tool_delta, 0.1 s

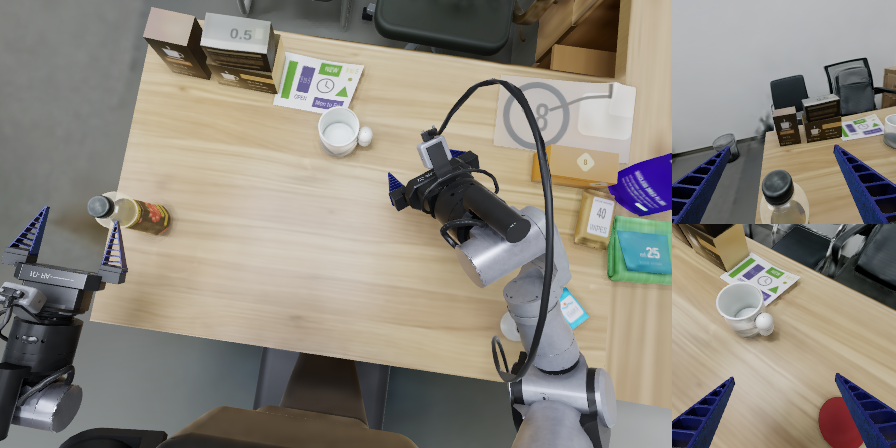R 155 735 198, -32 70 64, 88 -3 47, 103. L -406 612 72, 20 -1 98, 96 18 -20, 103. Camera 908, 0 99 11, 100 0 0

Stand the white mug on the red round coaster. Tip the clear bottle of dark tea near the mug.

R522469535507496494500 L445480441481493492500
